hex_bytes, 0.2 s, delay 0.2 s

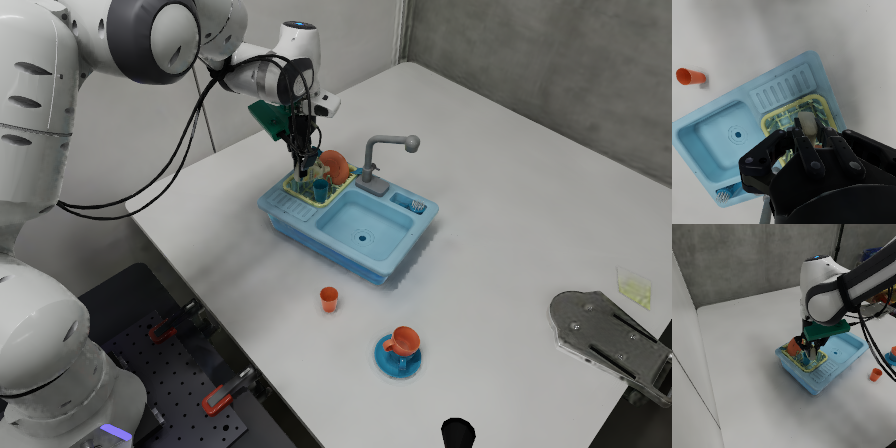R -83 712 828, -5 99 -10, -49 7 87, 25. Camera 878, 0 74 67, 100 -1 0

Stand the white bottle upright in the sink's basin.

8597908067EC7C29D2FFF
